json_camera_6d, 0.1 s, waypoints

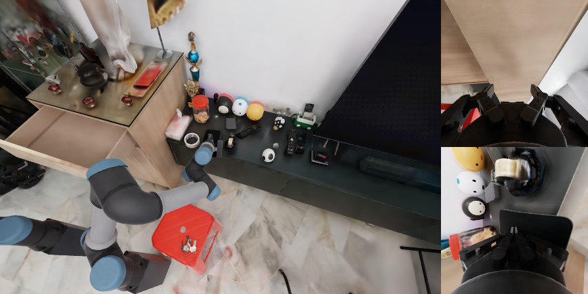R -57 -35 1144, 9 -28 96, -7 96 29, 1. L -849 95 855, 80 -54 25, -3 -45 -89, 85. Camera 1122, 0 -53 -85
{"right": {"position": [-0.057, -0.035, 1.144], "rotation": [0.994, 0.092, -0.062, -0.071, 0.956, 0.286], "gripper": 0.001}, "left": {"position": [-0.849, 0.095, 0.855], "rotation": [-0.597, -0.706, 0.380, -0.029, -0.454, -0.890], "gripper": 0.085}}

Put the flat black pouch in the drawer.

{"right": {"position": [-0.062, -0.021, 1.136], "rotation": [0.994, 0.091, -0.063, -0.071, 0.960, 0.271], "gripper": 0.000}, "left": {"position": [-0.849, 0.095, 0.855], "rotation": [-0.598, -0.707, 0.378, -0.028, -0.453, -0.891], "gripper": 0.085}}
